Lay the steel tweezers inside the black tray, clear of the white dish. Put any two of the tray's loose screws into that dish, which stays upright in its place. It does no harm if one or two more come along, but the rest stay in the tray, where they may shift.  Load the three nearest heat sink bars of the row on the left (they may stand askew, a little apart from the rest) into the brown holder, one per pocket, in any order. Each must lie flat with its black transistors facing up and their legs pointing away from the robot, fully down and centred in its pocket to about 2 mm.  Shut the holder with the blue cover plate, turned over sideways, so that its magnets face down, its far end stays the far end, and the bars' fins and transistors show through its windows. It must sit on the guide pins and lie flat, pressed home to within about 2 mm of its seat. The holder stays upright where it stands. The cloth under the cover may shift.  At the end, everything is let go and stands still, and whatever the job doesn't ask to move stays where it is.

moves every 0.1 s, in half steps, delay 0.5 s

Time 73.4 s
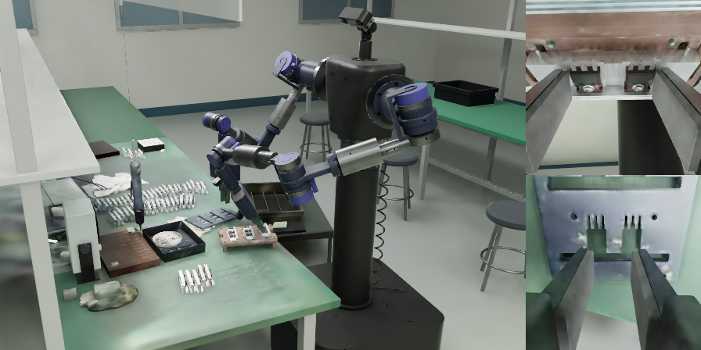C520 R464709749499600500432500573020e502681808 L502711691551585509482500598046e522628624

L503496499500496500490
hold
L503500499
L502502501
L502504501
L502506501
L500506500
L502504501
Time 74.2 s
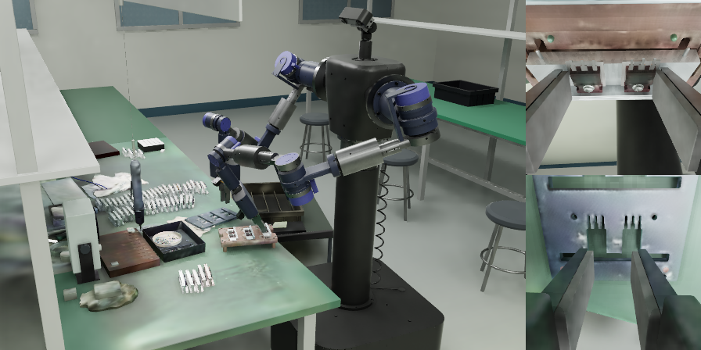C520 R464709749499600500432500573020e502681808 L503711691551585510481500598046e522628623

L502504501
L500504500501500498490
L500504500501500496490
L500504500502500494490
hold
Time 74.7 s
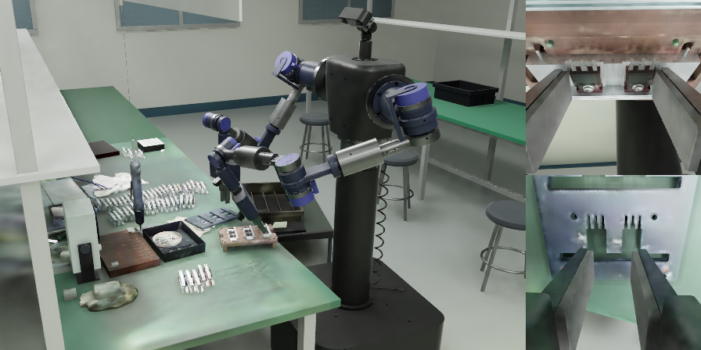C520 R464709749499600500432500573020e502681808 L503712691551585510481500598046e522629623

L500502500499500497490
L500504500500500496490
L500504500502500494490
hold
hold
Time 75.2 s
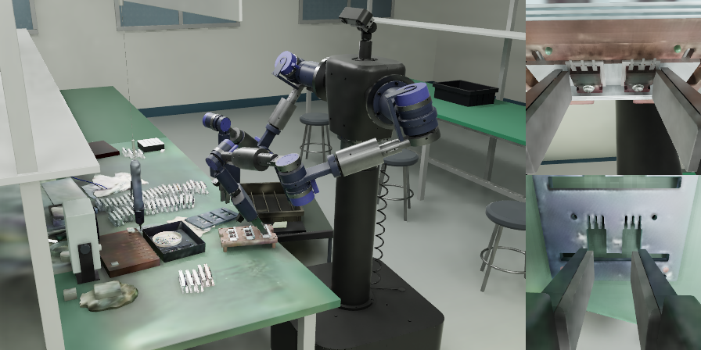C520 R464709749499600500432500573020e502681808 L503713691553584511481499598046e522629625

Le496492499
Le496492499
hold
hold
hold
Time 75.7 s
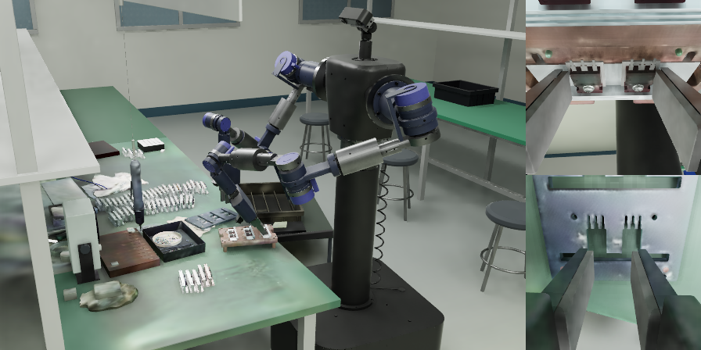C520 R464709749499600500432500573020e502681808 L503713691556582511481499598046e522629628

L500500500500500500514
L498496499500500500505
L500494500500500500504
L498496499
L494482498
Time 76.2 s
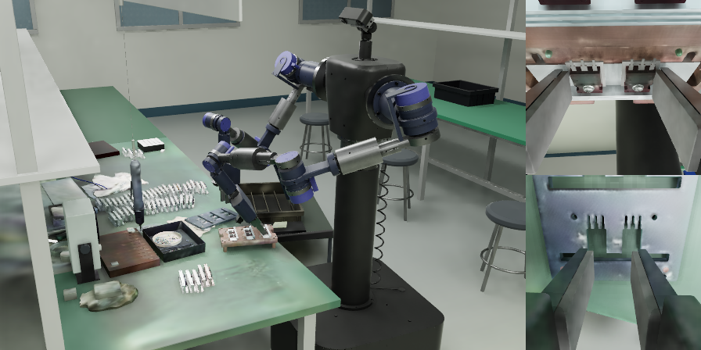C520 R464709749499600500432500573020e502681808 L503713691556582511481500598046e522628628

L492468497
L486440497500500500461
L480414497500500500461
L486422497500500500480
L496438499
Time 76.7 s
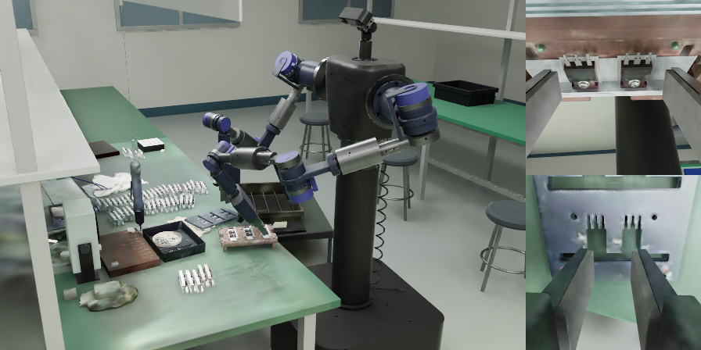C520 R464709749499600500432500573020e502681808 L503712692557582511481499598058e522627627

L498466499
L500494500
hold
hold
hold
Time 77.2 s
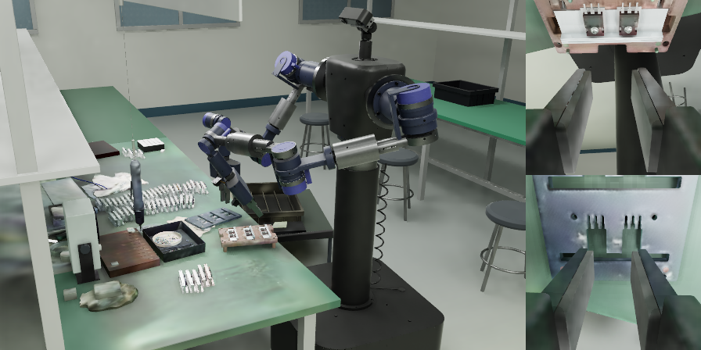C520 R464709749499600500432500573020e502681808 L500695691557582511481500598021e519620625

L505506510504500500500e501508496
L520520539522502499500e511534487
L536534575542504501500e524566475
L548536607561502501500e540596468
L548524629575496504500e559618462
L536500633584486510500e580632457
L510472617586474515500e602638455
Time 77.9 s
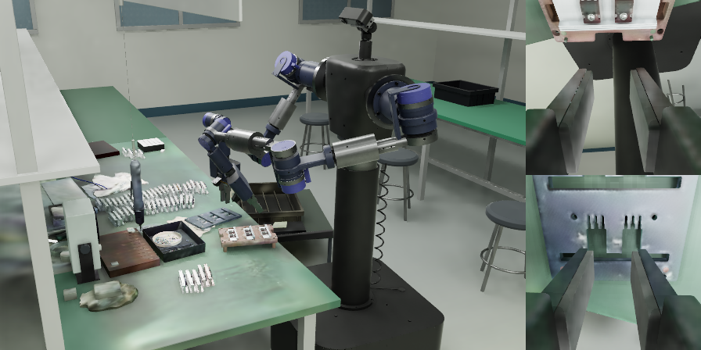C520 R464709749499600500432500573020e502681808 L501693693557581514481496598020e520621623

L474450582583460522500e624636454
L438440535577448528500e643626453
L409440475565436531500e657612456
L393450420551428530500e662592460
L395468374534428530500e656568466
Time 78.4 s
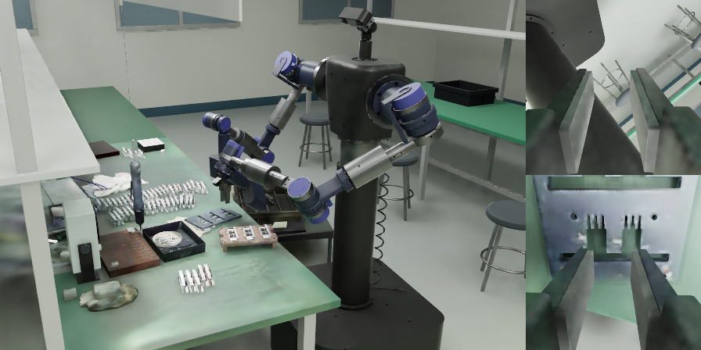C520 R464709749499600500432500573020e502681808 L510697725549558565481435573020e535648613

L409484349521432525500e645550472
L430498350510442519500e621530479
L457504375503456514500e591518485
L477504423501474509500e554508492
L493504472499492502500e520502497
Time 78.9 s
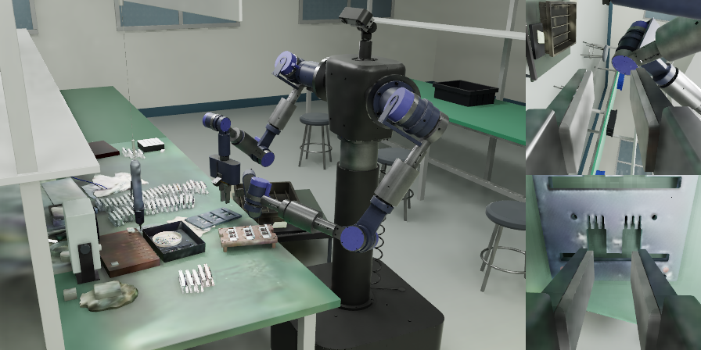C520 R464709749499600500432500573020e502681808 L488681721489511599487401510020e572677602

L500502496
hold
hold
hold
R500520500e508504507
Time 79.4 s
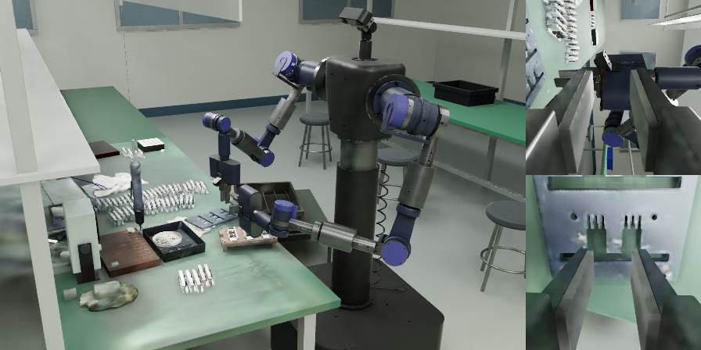C520 R464709749499600500432500573020e502682808 L474681691450501587500400500020e597684597

R501556503497500501500e526514527
R505562504e531516533
R505532504e515508516
R502508501
hold
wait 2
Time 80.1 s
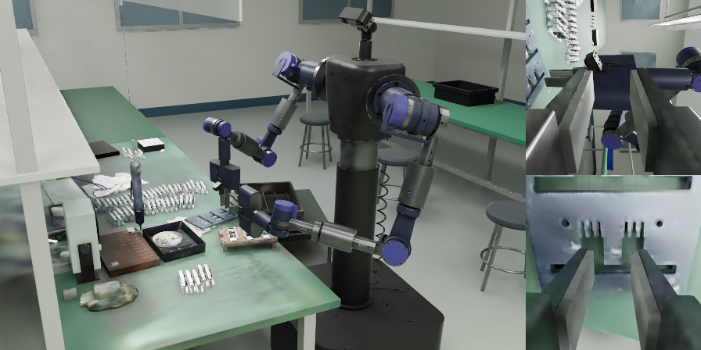C520 R464716749499600499432500574020e505683811 L474681691450501586499400501020e598684597

R500502500
R498504499
R498504499
R500504500499498502500
R501504498
R501504498
R500504500
R500504500
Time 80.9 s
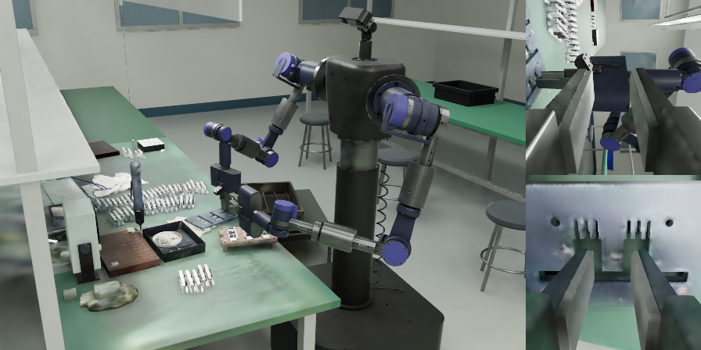C520 R464719749499600498432500574020e507684813 L474681691450501587499400501020e598684597

R500506500
R500506500
R500504500
R500504500
R500506500
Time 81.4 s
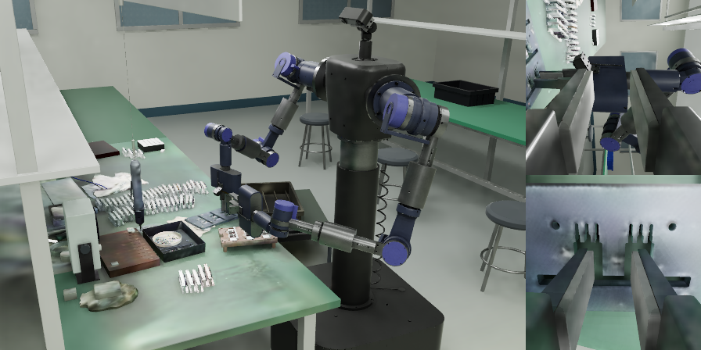C520 R464720749498600498432500573020e507684813 L474681691450501587499400501020e598684597

R500504500
R500504500
R500506500
R499506502
R499504502
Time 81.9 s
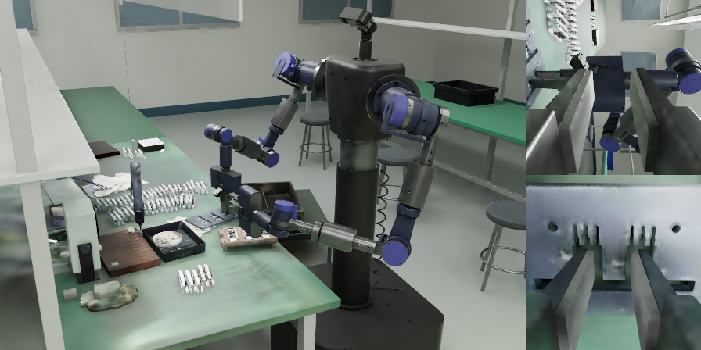C520 R464721749498600498432500573020e508684814 L474681691450501587499400501020e598684597

R500504500
R500504500
R500504500
R500500500
hold
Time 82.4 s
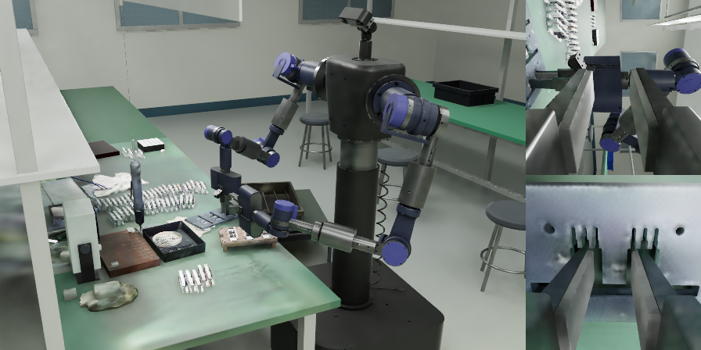C520 R464722749498600498432500573020e508684814 L474681691450501587499400501020e598684597

hold
R499498502
R499496502
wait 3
R500500500500500500480
R500500500500500500480
R500500500500500500487
R500500500500500500487
R500498500500500500487
R500492500
R500484500
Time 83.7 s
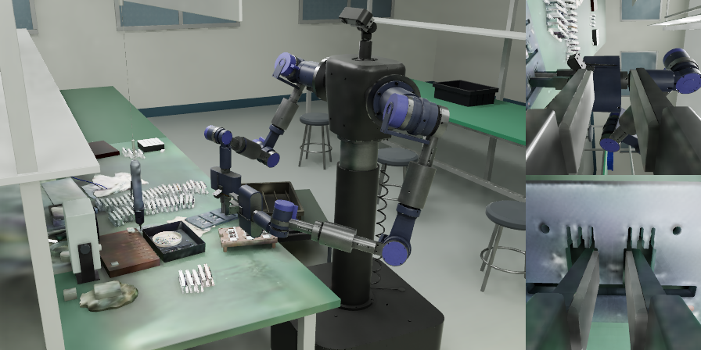C520 R463723749498600498431500573014e508684814 L474681691450501587499400501020e598684597

R500454500
R500430500
R499456497
R499488497
hold
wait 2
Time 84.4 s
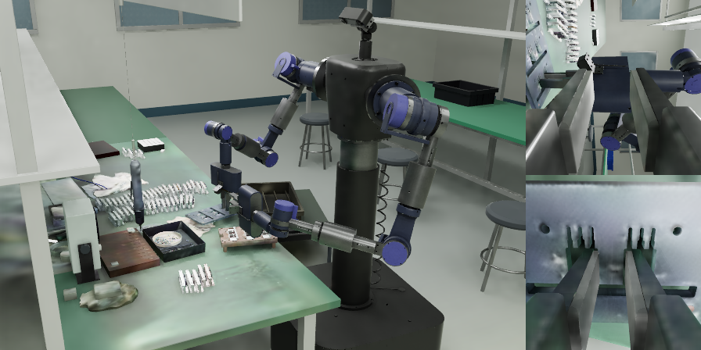C520 R464716750498600499431499573014e506683813 L474681691450501587499400501020e598684597

hold
R503494491488502491490
R509486482477504483490
R510482478472504479490
R511482476472504479490
R512480474473504480490
R512480473473502480490
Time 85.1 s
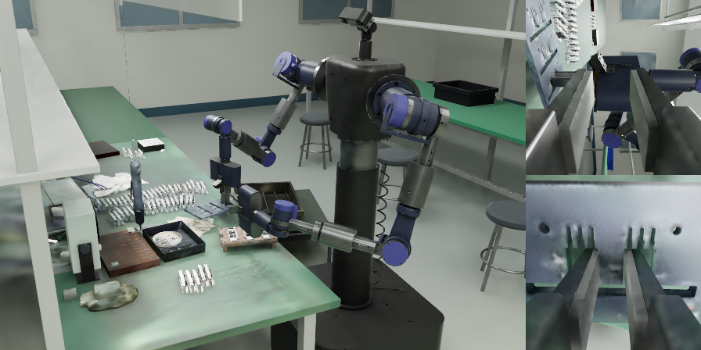C520 R464712749499600497432502573014e504682811 L474681691450501587499400501020e598684597

R511478470472502479490
R514476469473504480490
R514476467473504480490
R514476467472504479490
R513474466472504479490
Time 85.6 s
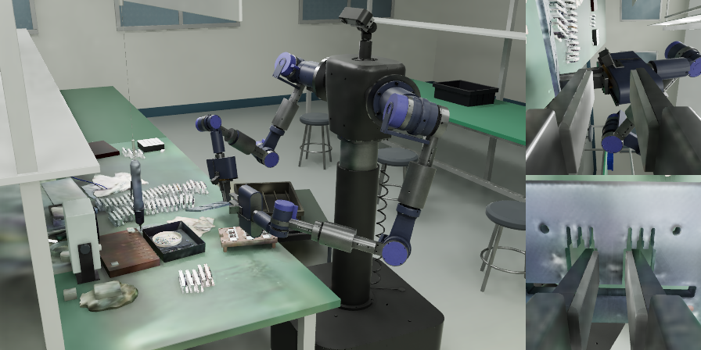C520 R466707743517594472438533571014e508683809 L474681691450501587499400501020e598684597

R513472464473502480490
R516472463473502480490
R516472463472504479490
R516472463472504479490
R515472465473504480490
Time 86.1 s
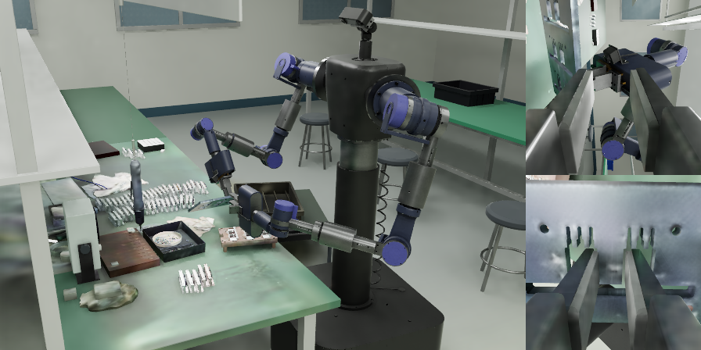C520 R470701734533579448450561561013e512683805 L474681691450501587499400501020e598684597

R514470462472502479490
R514472462472502479490
R513472464473504480490
R515472465473504481490
R515472465471504481490
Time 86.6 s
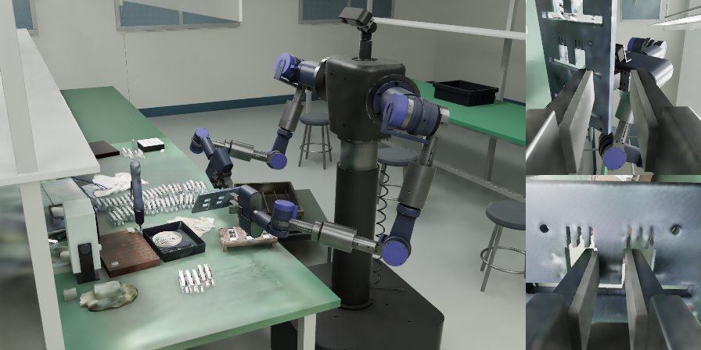C520 R474693724544555429466583543013e517682799 L474681691450501587499400501020e598684597

R515472465472504479490e519500494
R513472466472504479490e518502498
R514476469473502480490
R509486482485502490490
R501496496
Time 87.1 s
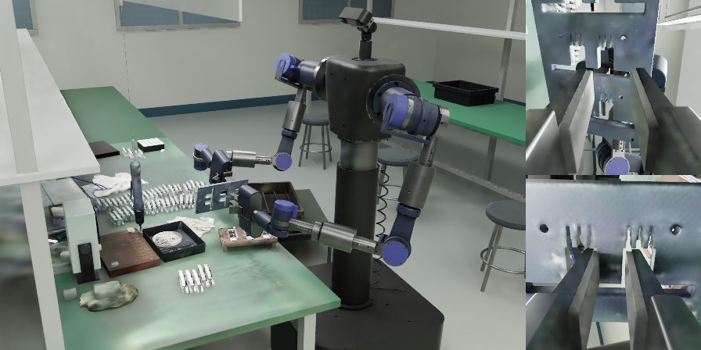C520 R478686714550525417485597520013e523681792 L474681691450501587500400501020e598684597

hold
hold
hold
L493498512e487500506
L479498535499506497500e458496514
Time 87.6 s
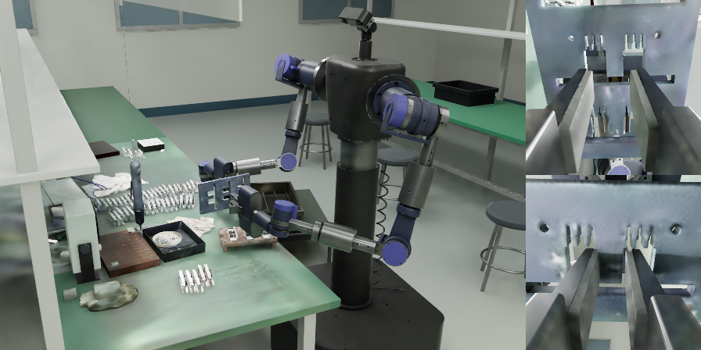C520 R481680707550500413500600501013e527681790 L474681691450501587500400501020e597684597

L475498540499508497500e450494515
L486494520e474496507
L499498504
L500500500
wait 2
L499502502
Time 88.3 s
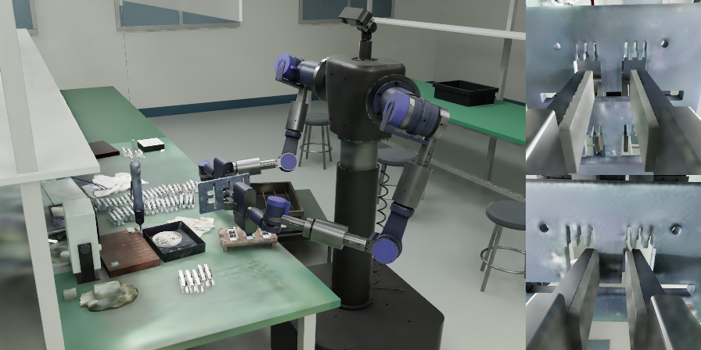C520 R481680707549500413500600500013e527681790 L470680696453502588499400501020e591683599

L501504503
L500502504
L500502504
L499502504
L499500504
L498500506
L499500504
L499500504
L496500505
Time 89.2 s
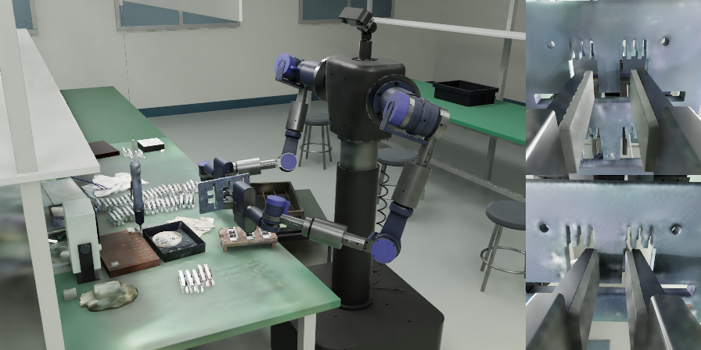C520 R481680707549500413500600500013e527681790 L470680697453502588499400501020e590683600

L496500505
hold
hold
hold
hold
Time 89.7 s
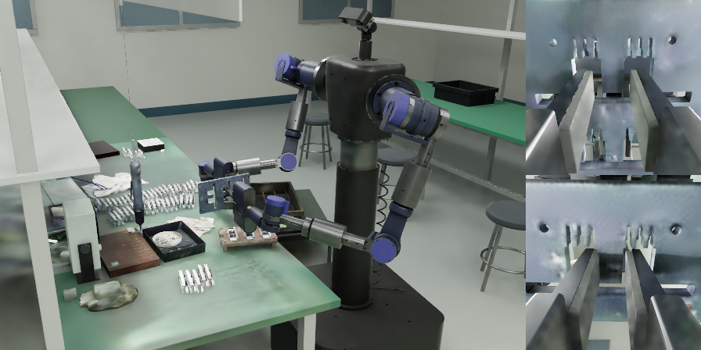C520 R481680707549500413500600500013e527681790 L470680698453502588499400501020e590683601

hold
L499500502
L497500503
hold
L499500502500500500480
L500500500500500500480
L500500500500500500487
L500500500500500500487
L500500500500500500487
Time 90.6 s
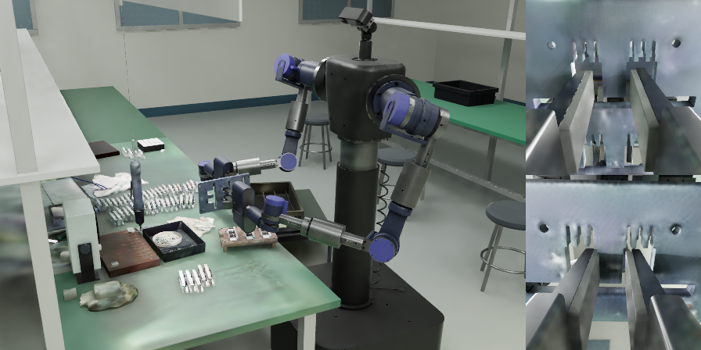C520 R481680707549500413500600500013e527681790 L469680699453502588498400501020e589683601

hold
hold
hold
hold
R500500500500500500514
R500500500500500500508
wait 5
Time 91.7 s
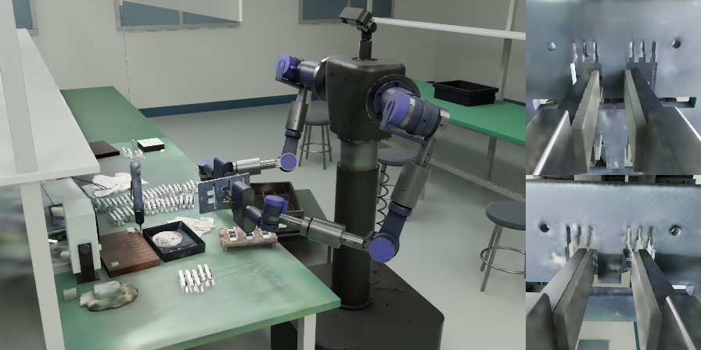C520 R481680707549500413500600500022e527681790 L469681699453502588498400501014e589683601

R499500502
R498500506
R494502511
R490500515e487508525
R489496519e485510529
R487494523
R490496515
R494496511499498515500 L504498500487504495490
R494492511496498528500 L508496496472506490490
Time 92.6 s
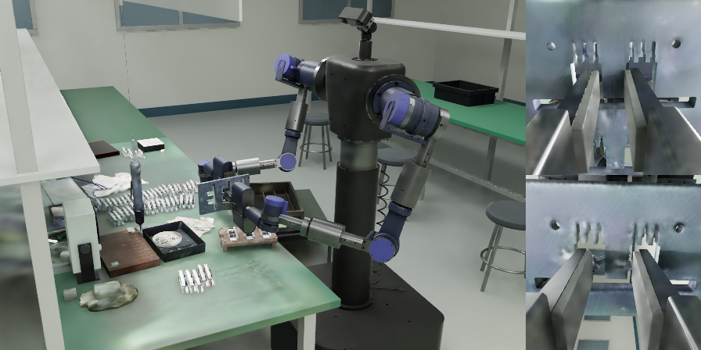C520 R480680708549500413499600500021e527681791 L469681699453502588498400502014e589683601

R494492511496500533500 L509494493467506492490
R495492509496500533500e490508526 L508496490466504494490
R495492509496498533500e488508527 L510494491467506492490
R494494511496498533500 L512494492465506491490
R494492511496500535500 L512492492467506492490
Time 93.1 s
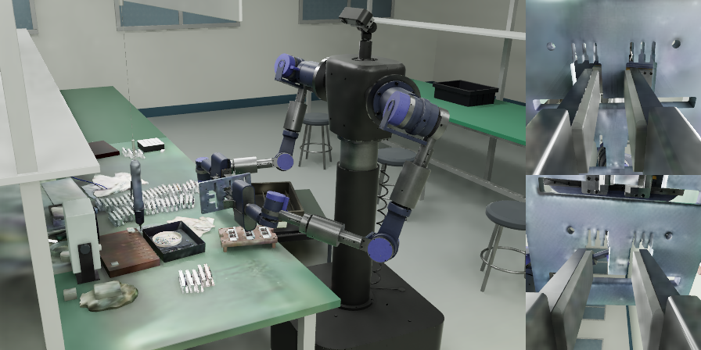C520 R477679713549503413492600499021e524682795 L470681700455509589494400507014e586681598

R494492511496500535500 L512490492467506492490
R494492511496498533500 L514490492467506490490
R494492511496498533500 L514486492469506493490
R495492509496500533500 L514486492467506492490
R495492509496500533500 L514486492467506490490
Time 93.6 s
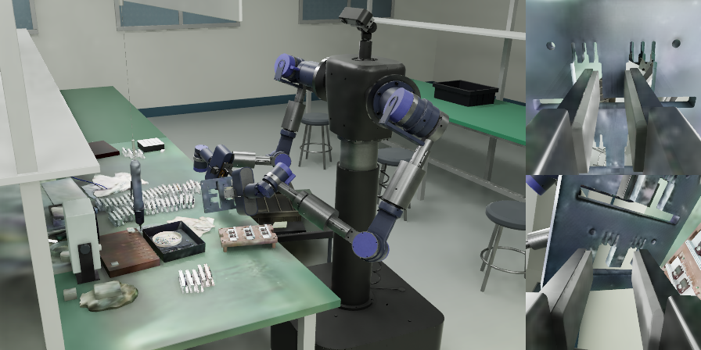C520 R476676715547515413461592494021e521684800 L474679698462541583486409538014e573672586

R494492511496498533500 L514486492469506491490
R494492511496500533500 L515486493467506490490
R494494511496500533500 L515486493467506490490
R495494509495498530500 L514486492471506491490
R496496505497500518500 L508488496482504496490
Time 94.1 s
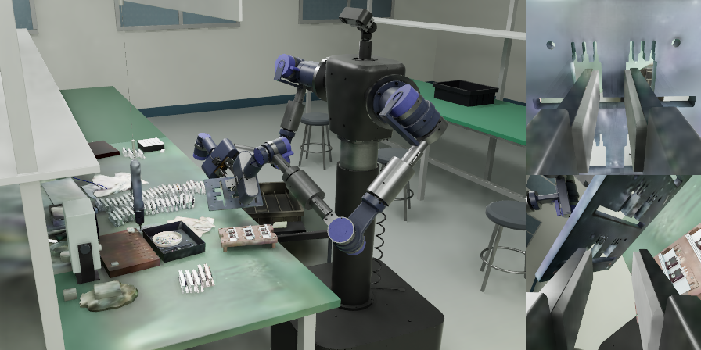C520 R474673718542526413434574490021e520684804 L478677695472568568480427565014e556661586

R496496505498500516500 L508490496484504496490
R495494507498500523500 L510492495479504492490
R495494507499500521500 L510490495479502492490
R497496508497498518500 L510490497482502496490
R496496505497500518500 L510492497482504496490
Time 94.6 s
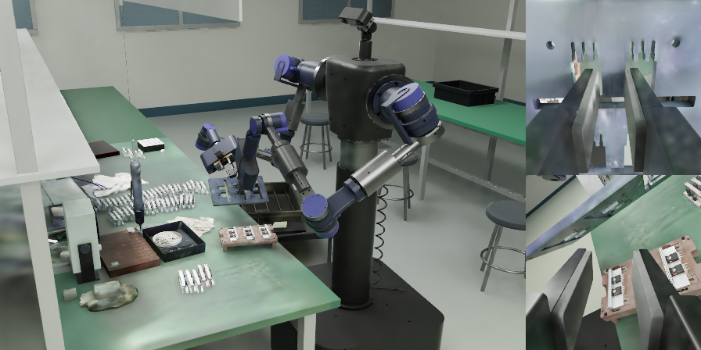C520 R473671720534533412415552487021e520685809 L482674693482586548479449584014e539648592

R496496505498500516500 L508494496485504494490
R498498506499500515500 L506492496487502495490
R499498504499500508500 L503496499492502497490
R499498502499500508500 L504496500492502499490
R497498503498500512500 L506496496488502498490
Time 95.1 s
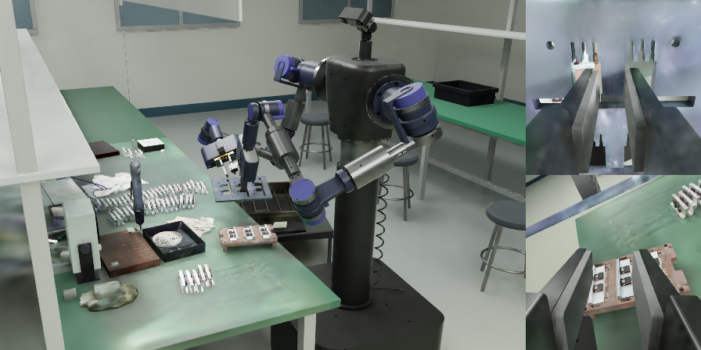C520 R472670721528537411407535486021e521686811 L485672691488594532479466592014e530639599

R499498504498500512500 L505496498489502496490
R499498504498500510500 L504496500491502497490
R499498504499500508500 L504496500492502497490
R499498504499500508500 L503496497492500497490
R497500501500500506500 L505496498492500497490
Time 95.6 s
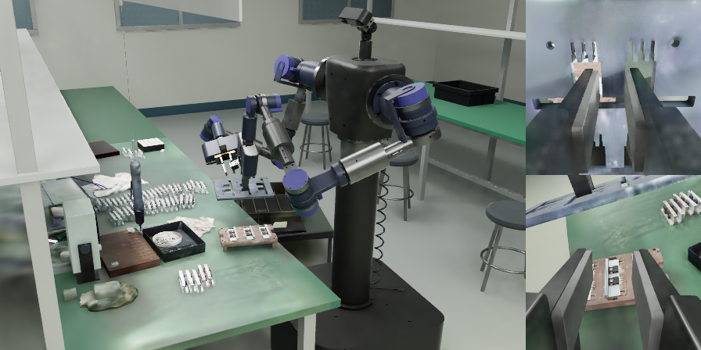C520 R471669722523539411404523485021e522686814 L486671690492597522480477595014e526634604

R497500501500500506500 L504496500492502497490
R499498504499500508500 L503498499492502497490
R499498504499500508500 L503498499494500498490
R499498502499500508500 L503496499494500498490
R499498502499500508500 L503496497492502497490
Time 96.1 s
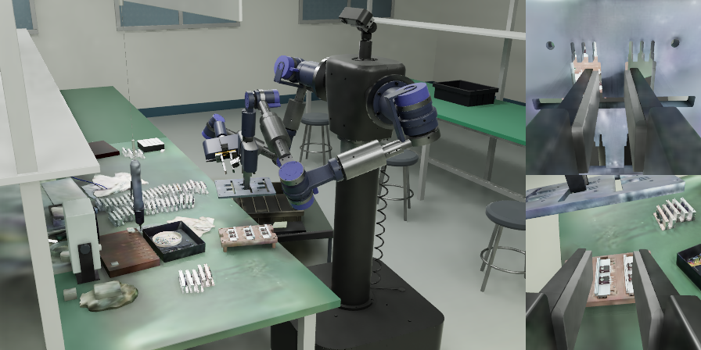C520 R471668723520539410402515485021e523687815 L488670690496599514480486597014e523630608

R499498504500498506500e496500516 L505498498492502499490
R497500503500498506500e494500515 L504498500492502499490
R497500501499500508500 L503496499492502497490
R499498502499500508500 L503496499494500498490
hold
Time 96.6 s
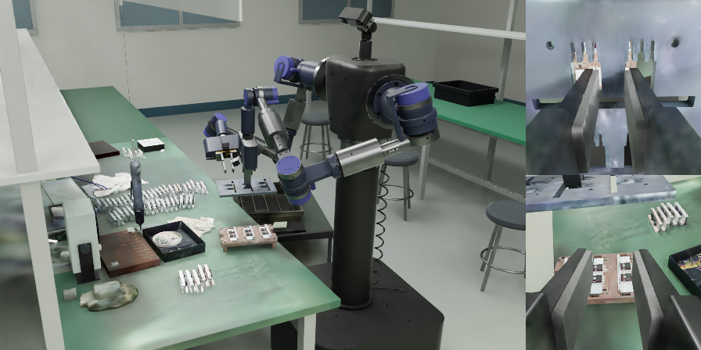C520 R470667724517540410401507485021e523687817 L489669689498600507481492598014e522627612

hold
hold
hold
R503516499e511502504
R509556493498500499500e543504512
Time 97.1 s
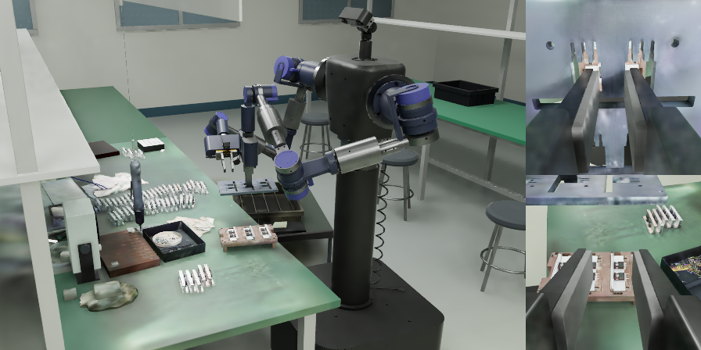C520 R470667724515540410401500484021e524687819 L490668689500600501482499598014e520624615

R523604489e575506521
R540640491e594504528
R550650497e598498530
R552632502e583494524
R538586506503500497500e554494516
R518534504e521498506
R504506500
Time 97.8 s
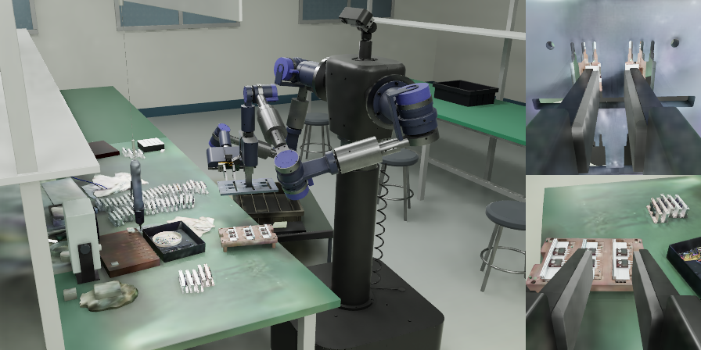C520 R473683723515540409401499484021e533688822 L490668689500600501482499598014e520624615

hold
hold
hold
L495546502e510522497
L492650505e531570490
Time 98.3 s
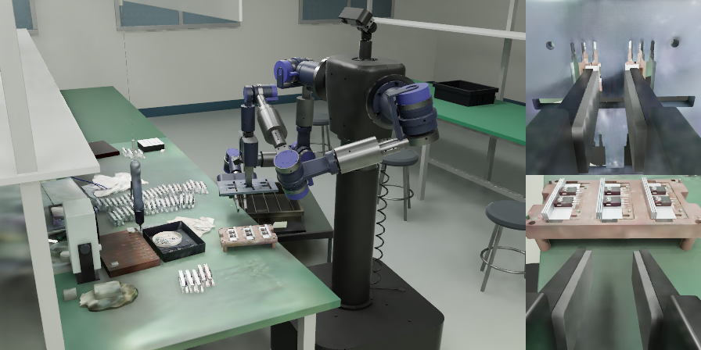C520 R482707723515542410401501483021e549687827 L490668689500600501482499598014e521625615

L502726501e551604483
L513686494e548584486
L511580493e521538495
L503516499
hold
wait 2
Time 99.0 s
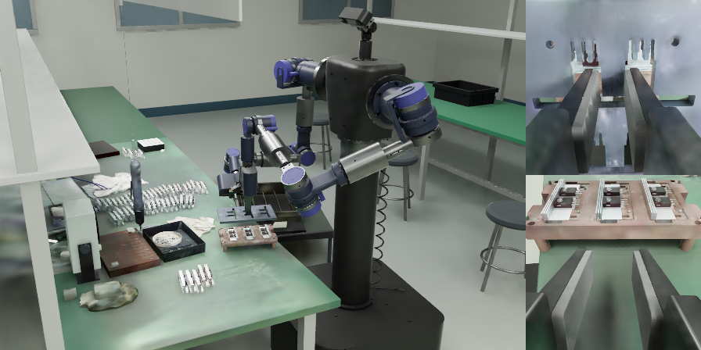C520 R482707723515542410401501483021e549687827 L489700690500600501482499598014e526637614

hold
L499502497
L497504497
L497504497
L497504497
hold
L500502500
L500504500
L500506500
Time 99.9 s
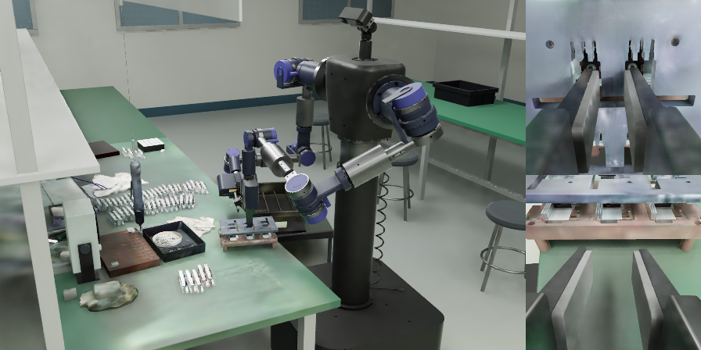C520 R482707723515542410401501483021e549687827 L490706689500600501482499598013e529642613

L500504500
L500504500
L500504500
L500504500
L500506500
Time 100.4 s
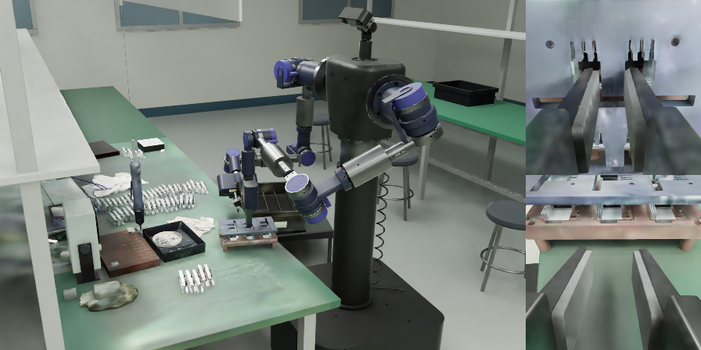C520 R482707723515541410401501483021e549687827 L489707689500600501482499598013e529642613

L500506500
L500504500
hold
hold
hold
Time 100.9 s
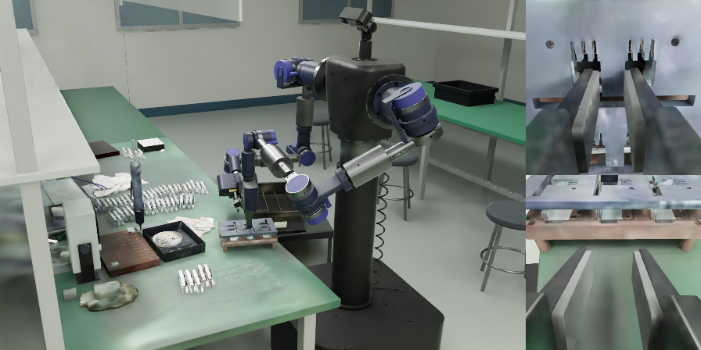C520 R482707723515542410401501483021e549687827 L489708689500600501482499598013e530642613

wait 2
L501502498497502501490
L501502498
L501504498
L500506500
L500506500
hold
L500504500
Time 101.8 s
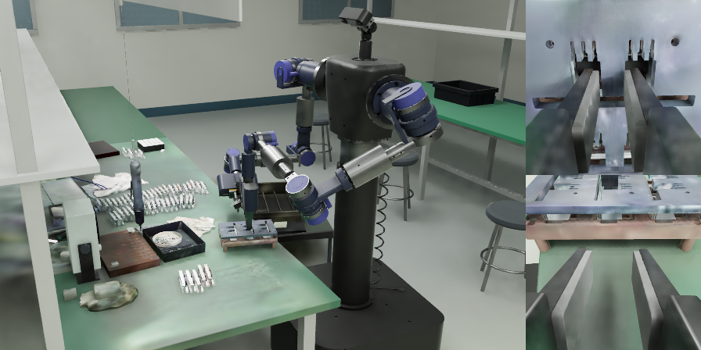C520 R482707723515542410401501483021e549687827 L489709689500600500483500599013e530642613

L500504500
L500504500
L500504500
L500504500
L503506499
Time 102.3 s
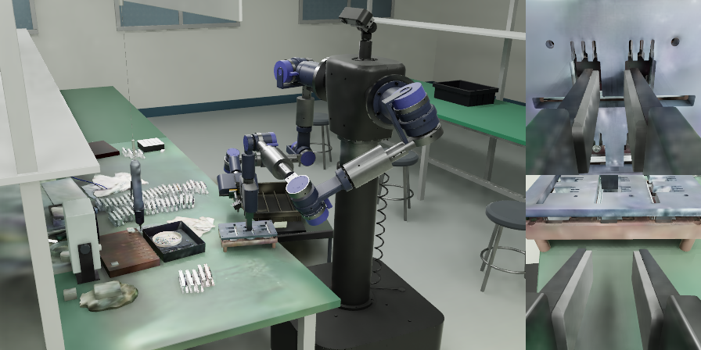C520 R482707723515542410401501483021e549687827 L489710689500600500483500599013e530643613

L501506498
L500504500
L500504500
L500506500
L500506500
